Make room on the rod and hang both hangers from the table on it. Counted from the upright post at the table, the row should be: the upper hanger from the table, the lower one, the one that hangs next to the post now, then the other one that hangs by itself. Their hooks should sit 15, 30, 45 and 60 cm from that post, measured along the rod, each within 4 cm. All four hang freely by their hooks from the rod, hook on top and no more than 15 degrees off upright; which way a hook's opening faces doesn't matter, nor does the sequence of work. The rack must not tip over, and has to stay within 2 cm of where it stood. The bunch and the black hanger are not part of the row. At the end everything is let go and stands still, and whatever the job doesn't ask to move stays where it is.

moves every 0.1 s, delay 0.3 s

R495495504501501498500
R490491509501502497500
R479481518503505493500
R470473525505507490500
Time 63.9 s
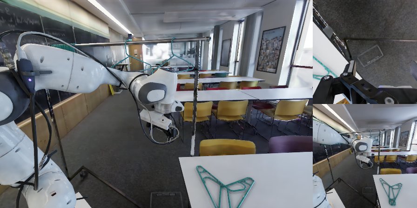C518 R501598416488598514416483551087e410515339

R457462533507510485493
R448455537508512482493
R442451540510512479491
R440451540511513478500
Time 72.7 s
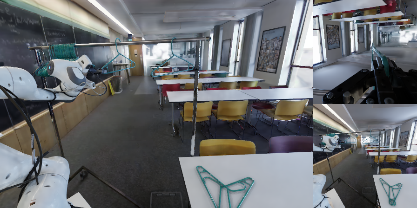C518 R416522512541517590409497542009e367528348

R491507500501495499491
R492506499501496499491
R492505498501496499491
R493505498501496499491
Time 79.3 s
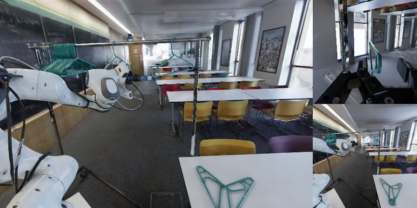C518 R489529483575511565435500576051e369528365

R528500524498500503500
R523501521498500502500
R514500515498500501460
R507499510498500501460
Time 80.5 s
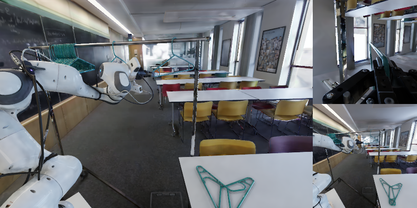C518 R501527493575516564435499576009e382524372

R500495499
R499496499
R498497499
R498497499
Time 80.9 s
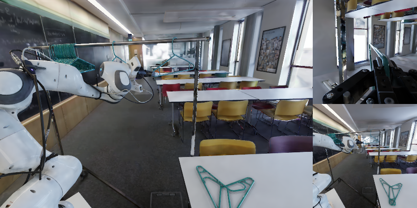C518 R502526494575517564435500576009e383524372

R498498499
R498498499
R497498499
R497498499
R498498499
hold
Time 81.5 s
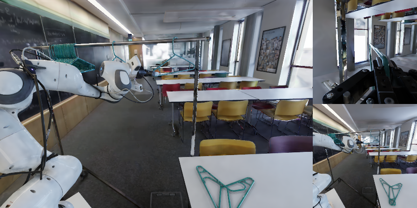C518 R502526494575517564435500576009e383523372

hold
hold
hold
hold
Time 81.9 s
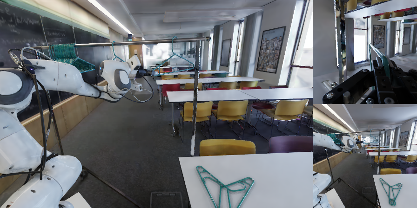C518 R502525494575517564435499576009e383523371

R492500500500498500491
R484500501500496500491
R469499503500491500491
R458499504500487500491
R448499505500483499491
R442500507500480499491
R440502509500479499491
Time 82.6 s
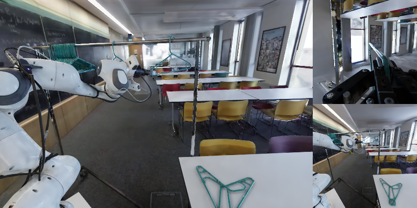C518 R496524494572517568432499573009e383522367

R439502510500479499491
R438502512501478499491
R438500512502478498491
R441499513502479498491
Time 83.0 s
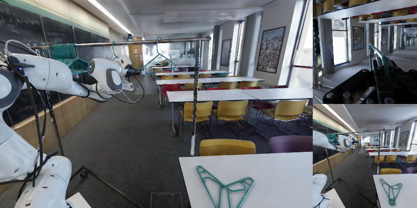C518 R481524496560519578421499561009e385519355

R444498513502480498491
R456497510502484498491
R466497508502488498491
R479500504503492498491
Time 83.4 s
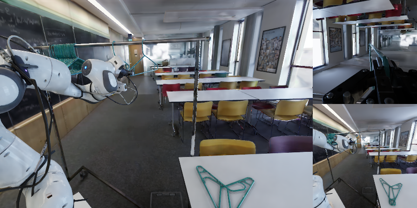C518 R460525500540520590409499541009e395516343

R487504502503495498491
R494503500503497498491
R497501499502498498491
R498500498
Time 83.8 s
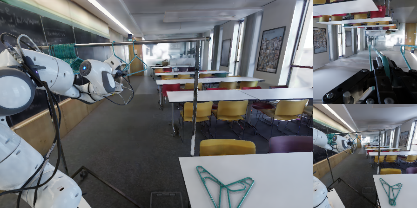C518 R450526502529520594405498530009e401515340

R498499498
R497499498
R497499498
R497499498
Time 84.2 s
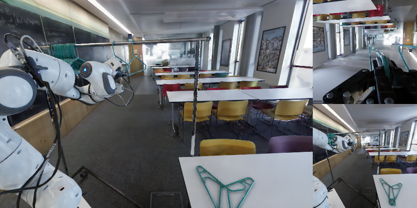C518 R450527503528519594404498529009e402515341

R498498498
R499497498
R500497499
R500497499
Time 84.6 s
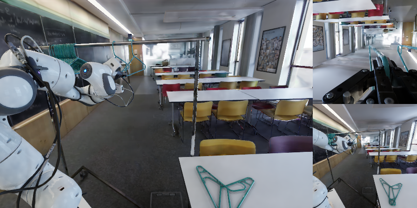C518 R449527502528518594404499528009e402515341

R500497499
R500497499
R500497499
R501498499
R501498499
R501498499
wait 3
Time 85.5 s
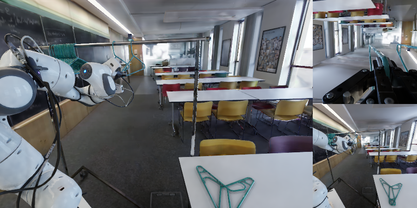C518 R449527502527517595404500528009e402515341

hold
hold
R500501500500500501535
R500501500500500501535
R500501500500500501534
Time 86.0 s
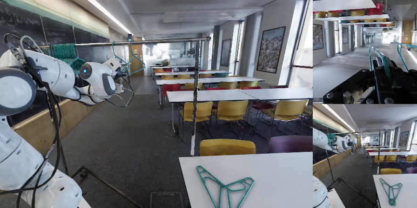C518 R449526502528517595404500528009e402515340

R499501501500500501524
R499501501500500500515
R499501501500500500505
hold
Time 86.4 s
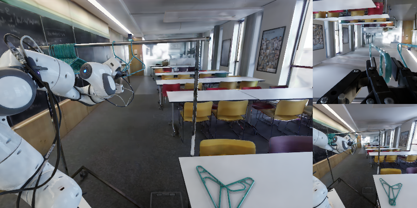C518 R449526502528517595404499528033e402515340

hold
hold
hold
hold
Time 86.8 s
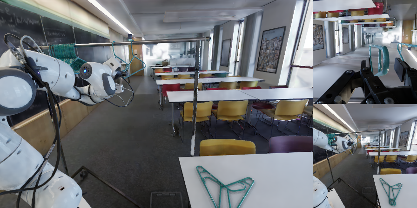C518 R449526502528517595404499528044e402515340

R502501500
R502501500
R500501492
R496501484
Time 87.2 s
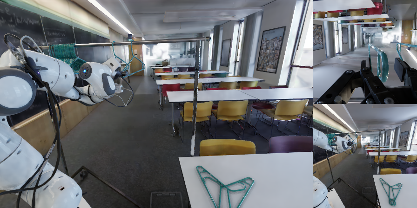C518 R448526502527517595404499528044e402515340

R490500467
R486499452
R489506440498499500500
R494514434496498500500
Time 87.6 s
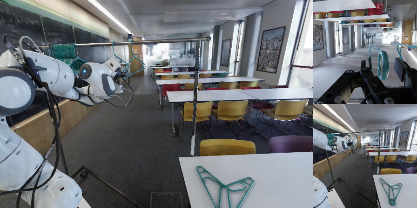C518 R449527501528517595404499528044e401516338

R514533441492496501500
R531548450489495502500
R544561461487493502500
R550567469486492502500
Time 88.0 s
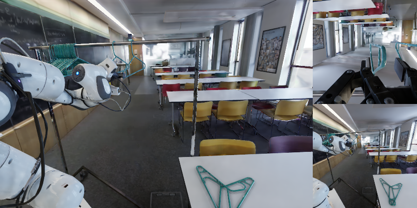C518 R447526489527517595404499528044e400518327

R550569473486490502500
R550567475486490503500
R549566475486489503500
R548565475486489503500
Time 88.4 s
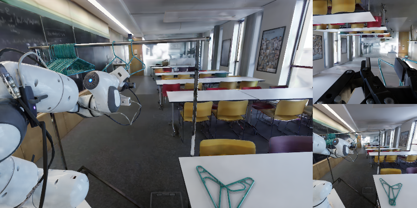C518 R461541476524526593403500525044e415522313

R548564475486489502500
R550562476487489502500
R552562477487489502500
R553563478488489502495
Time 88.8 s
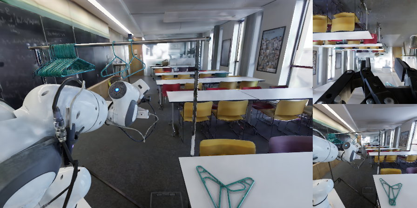C518 R480561468518540590402500519044e435530306

R553564478488490502495
R553565478488491501500
R553567478488491501500
R554568478487491500500
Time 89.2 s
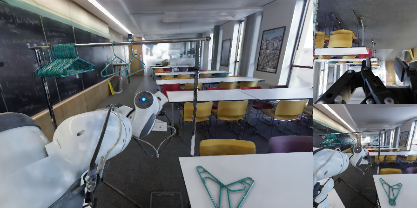C518 R499583458509553584401499511040e449542300

R555570478487492500500
R555571478487492500500
R555572477487493500500
R555574476487493500500
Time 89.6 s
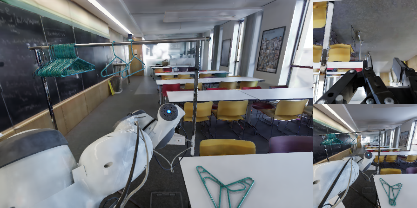C518 R514600451504561579400499506038e456549299

R554575475487494500500
R554576474488494499500
R553577473488494499500
R553578472488494499500
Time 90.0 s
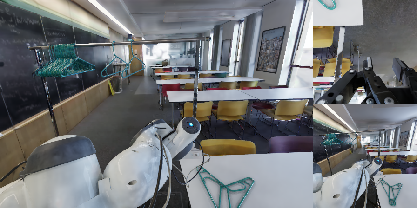C518 R532622441499570571400498501038e465556302

R553579471488495499500
R553580471487495499500
R551579472487495499500
R550578472488495499500
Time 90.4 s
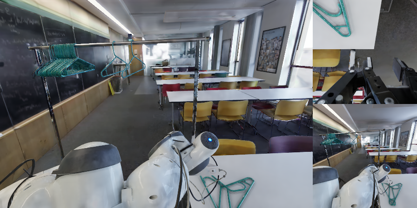C518 R547642432498577564400499498038e472562306

R545569476489496499500
R540562479490496500500
R531549484491496500500
R525539488492496500500
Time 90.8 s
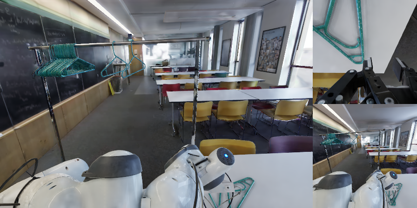C518 R561663423497582557400500495038e479572311

R516527492493497499500
R510519494494497499500
R505514495494498499500
R503513495494498499500
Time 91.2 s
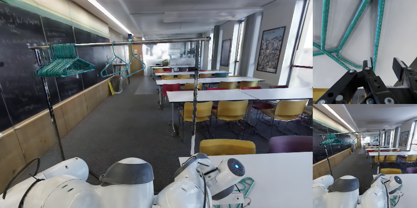C518 R569674418496584553400499494038e484579315

R502512496494498500500
R502512496494498500500
R502510497495498500500
R502507499497499500500
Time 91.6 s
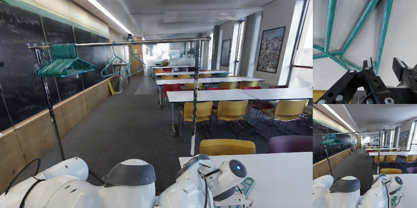C518 R571676418496585553400500493038e485581316

R501504499
hold
hold
hold
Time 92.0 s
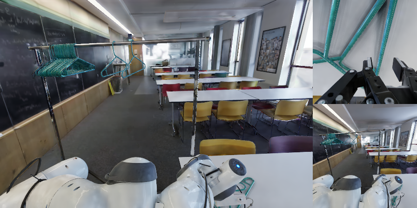C518 R571678417495587549400500491038e485581318

hold
hold
hold
hold
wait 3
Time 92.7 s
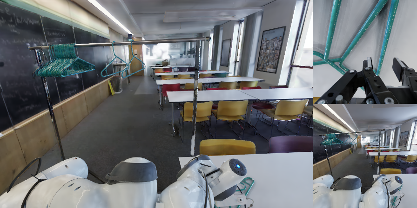C518 R572679417495587548400500491038e486581318

hold
hold
hold
R498499501
R498499501
R499499501
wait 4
R500507500
R499514499499500500500
R500521499
R503526500
R505525501
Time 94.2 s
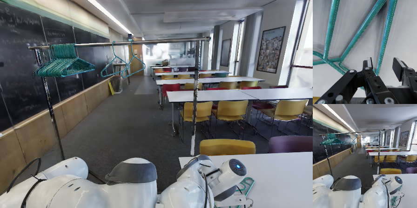C518 R571679417495587549400499491038e486582318

R508522502
R510517503
R511514503500501497500
R511512502499501497500
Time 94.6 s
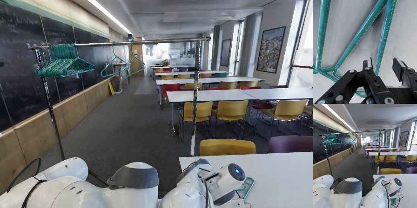C518 R569685416493587548400497491038e486585318

R511511502499500497500
R510511502499500497500
R510510502499500497500
R510510501499500497461
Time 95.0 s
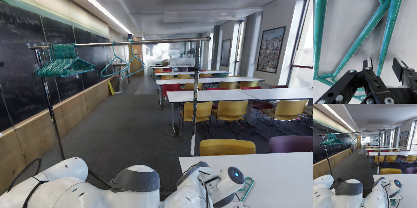C518 R569688417493587549400497492038e486587318

R509511501499500497461
R509511501499500498464
R507511501499500498475
R506511501499499498485
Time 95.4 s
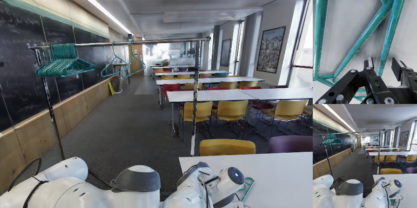C518 R570689417494587549400498492030e487587318

R505511501499499498491
R505504500499499498491
R504496500499499498491
R503480500
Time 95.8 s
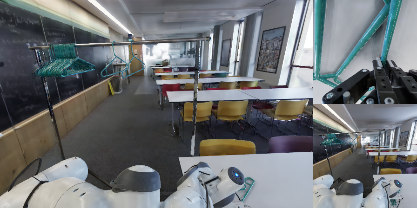C518 R571689417495587549400498492009e487588319

R502464499
R501450498
R498443495
R493450492497500501491
R491460492497500502491
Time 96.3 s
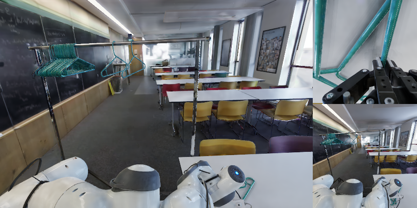C518 R572685418496587550400500492009e486586318

R490475494498500502491
R490485496498500503491
R491491497
R492493498
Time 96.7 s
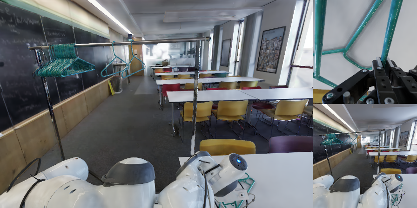C518 R573672418498587549400502492009e485580317

R494493498
R494492498
R495493497
R497494497
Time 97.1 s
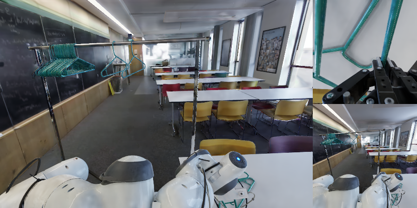C518 R572671417497587549400501492009e484578316

R498497497
R499500498
R500502499
R500503500
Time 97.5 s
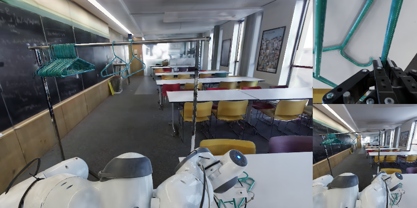C518 R571669417495588548400499492009e484576317

R501503500
R502502501
R502501501
R502500502
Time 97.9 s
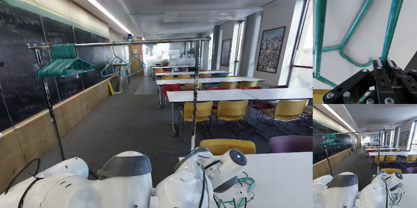C518 R570669416495588547400499492009e483575316

R502500502
R502500502
R502500502
R502500502
R502500502
R502500502
R502500502
R502500502
R502500502
R498493503501501498491
R495485503501502496491
R485471505501503494491
R475458503499504492491
R464442501498506489491
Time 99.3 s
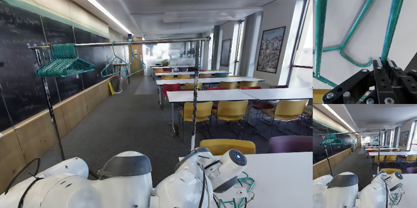C518 R571668417496588548400500492009e483575316

R455431499496507486491
R448425497495508485491
R443425496494509484491
R442428495493510484491
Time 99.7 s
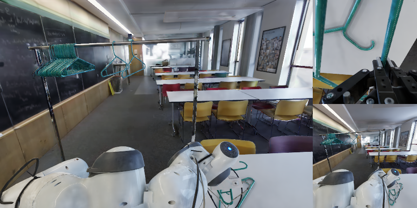C518 R568655422505585553400508497009e479568313

R442432494492510484491
R445435497492510483491
R449438500492510482491
R455441508492510479491
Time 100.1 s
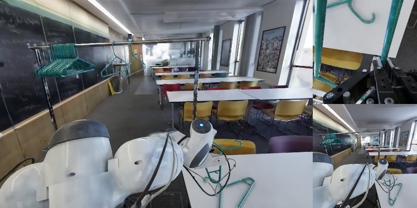C518 R556628427523581554403524505009e464548310

R461444516492509478491
R469448526492508475491
R477450535493507474491
R486453545494506472491
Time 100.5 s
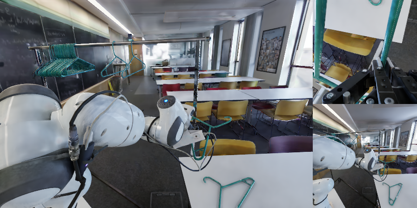C518 R542601431542575551410542512009e442529314

R493455553495504472491
R502455561496503470491
R509454567496501469491
R516454572496501468491
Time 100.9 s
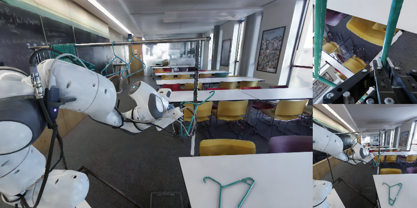C518 R532582444564561546426566514009e425519328

R520453575497501468491
R521451578497501467491
R521450580498500466491
R519446575498499469491
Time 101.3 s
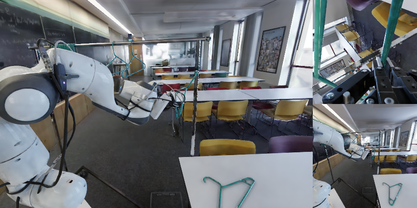C518 R529568465579541546449586510009e421515344

R517441569499499471491
R516434552500500478491
R515428538501501483491
R513423522500501488491
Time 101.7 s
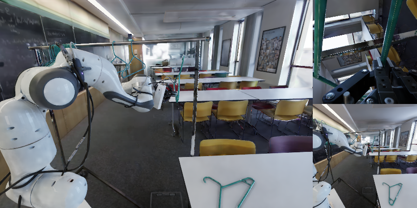C518 R531555487586517547478597506009e423516360

R512420510499502492491
R510431509499502495491
R509442513499501497491
R510465523
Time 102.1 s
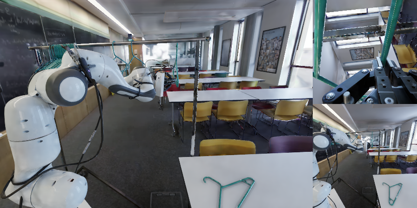C518 R533535500587503549492599508009e424518369

R512483533
R514496538
R514503540
R514508529
